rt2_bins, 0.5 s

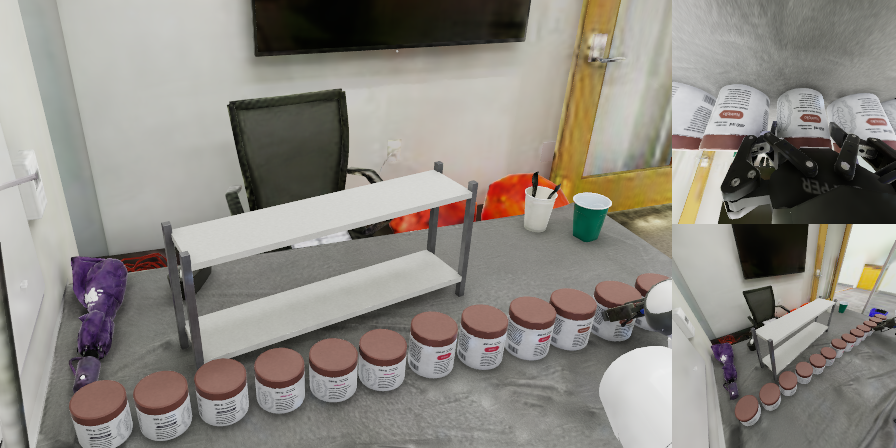R 561 -462 60, 72 5 -70, -7 100 0, 88. Camera -259 433 843, 84 -26 -48, -29 -96 0

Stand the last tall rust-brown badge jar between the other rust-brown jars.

0 128 128 128 128 128 128 0
